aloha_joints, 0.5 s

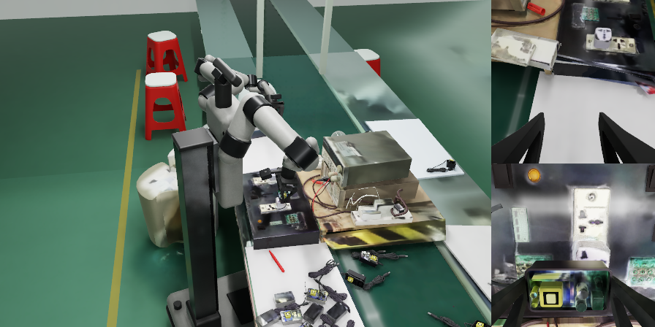R joints -62 74 -95 -138 -41 -13 -62, 226 -115 157, -15 5 -99, 26 97 1, 69. L joints -22 87 -33 -95 40 -31 -83, 400 303 225, -14 -77 -62, -98 17 0, 46. Torso joints 705. Base. Camera -472 -1368 1277, 33 76 -56, 92 -39 0
[-0.378, 1.512, -0.573, -1.657, 0.706, -0.544, -1.454, 0.51, -1.087, 1.292, -1.659, -2.412, -0.708, -0.219, -1.087, 0.76, 0.705, 0.000, 0.000, 0.000]

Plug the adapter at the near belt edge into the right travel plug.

[-0.378, 1.512, -0.573, -1.657, 0.706, -0.544, -1.454, 0.51, -1.125, 1.238, -1.733, -2.359, -0.719, -0.198, -1.042, 0.30, 0.705, 0.000, 0.000, 0.001]
